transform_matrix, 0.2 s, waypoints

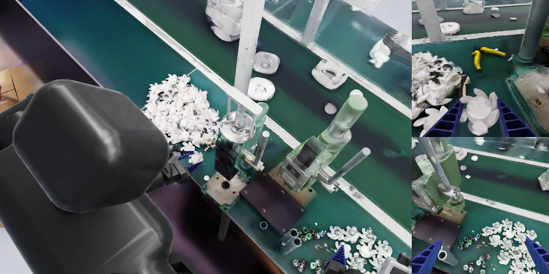R 347 -424 361, 78 30 -55, 36 -93 0, 103. L 336 90 65, 95 -17 -28, -18 -98 -1, 43. Camera 46 -258 1062, 32 34 -88, 72 -69 0
right matrix: 0.513 0.356 0.781 0.347 0.194 -0.935 0.299 -0.424 0.836 -0.002 -0.548 0.361; gripper: 0.103
left matrix: 0.274 -0.177 0.945 0.336 -0.055 -0.984 -0.169 0.090 0.960 -0.006 -0.279 0.065; gripper: 0.043

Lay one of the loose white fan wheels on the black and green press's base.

left matrix: 0.254 -0.329 0.910 0.336 -0.097 -0.944 -0.315 0.067 0.962 -0.008 -0.271 0.067; gripper: 0.040
